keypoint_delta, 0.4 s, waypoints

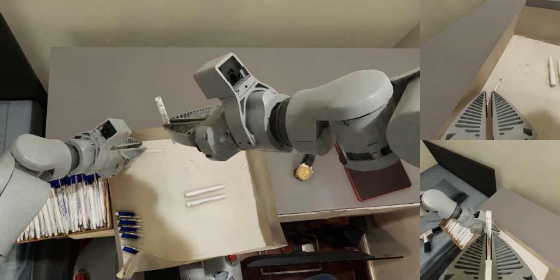R 22 558 244, -53 80 29, 63 14 76, 8. L -49 850 306, 50 78 39, 61 0 -79, 11. Camera 881, 14 92 37, 99 -15 0

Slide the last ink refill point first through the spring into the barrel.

R500500500503501503497499496 L500514501504499496498499503
